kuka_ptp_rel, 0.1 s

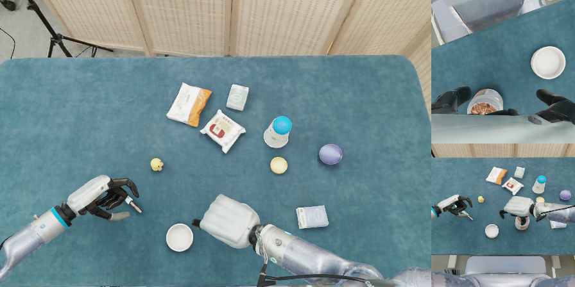R joints 55 -69 11 -117 -52 32 -47, 286 -28 144, -24 9 -97, 32 95 0, 76, tips -16 88 122, -32 151 129, -32 79 85, -47 75 75, -63 69 70. L joints -28 -92 -12 -42 127 69 -81, 357 184 104, -29 -86 -41, 88 -41 25, 40, tips 2 93 116, 20 130 139, 27 74 102, 42 71 88, 56 65 74. Camera 219 -23 846, 37 1 -93, 1 -100 0

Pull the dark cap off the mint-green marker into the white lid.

R: PTP_REL {A1 -0.48, A2 0.45, A3 0.28, A4 0.02, A5 -0.73, A6 -0.54, A7 0.59}
R: GRIP(84.5)
L: PTP_REL {A1 -0.53, A2 1.60, A3 -0.16, A4 -2.68, A5 -0.09, A6 -2.95, A7 4.01}
L: GRIP(37.2)
